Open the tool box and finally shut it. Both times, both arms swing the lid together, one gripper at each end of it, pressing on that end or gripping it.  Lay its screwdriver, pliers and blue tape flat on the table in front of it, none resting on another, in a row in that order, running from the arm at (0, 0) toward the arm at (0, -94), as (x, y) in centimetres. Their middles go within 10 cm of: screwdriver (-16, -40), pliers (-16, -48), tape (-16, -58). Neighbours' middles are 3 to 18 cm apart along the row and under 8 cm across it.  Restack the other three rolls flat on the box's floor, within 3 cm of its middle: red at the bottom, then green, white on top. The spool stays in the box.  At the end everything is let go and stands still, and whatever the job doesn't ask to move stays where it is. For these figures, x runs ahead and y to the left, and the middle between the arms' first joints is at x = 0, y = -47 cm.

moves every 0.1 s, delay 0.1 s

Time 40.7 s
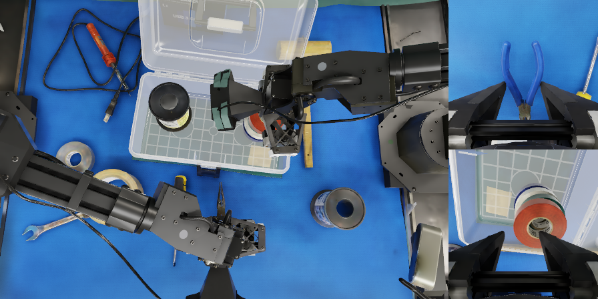C579 R530644289499600500495499600044 L507658235508600495400508502043

L493526503501500505490
R499498500 L492526503501500505490
R499498500 L493523503501500504490
L493521503501500504490
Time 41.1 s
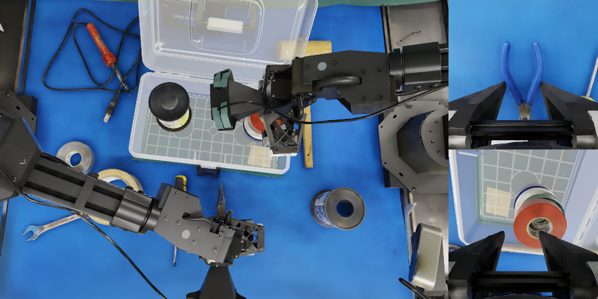C579 R529644289499600500495499600044 L507661235508600495400508503043

L493518503501499504490
L492517503501499504490
L492517503501499504490
L493516503501499504490
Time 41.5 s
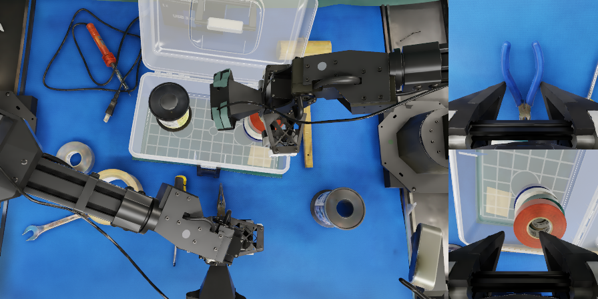C579 R529643289499600500495499600044 L507662235508600495400508504043

L494513502501499504490
L497508502
L498504500
hold
